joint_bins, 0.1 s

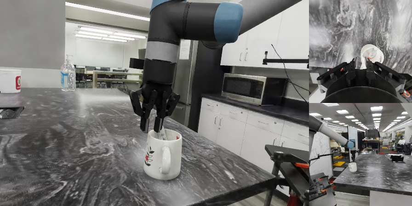R joints -185 -72 106 -126 -88 41, 578 99 135, 5 4 -100, -71 -70 -6, 28. Camera 464 529 283, 24 -95 -20, -96 -27 8

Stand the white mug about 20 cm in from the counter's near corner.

128 130 129 126 128 128 84
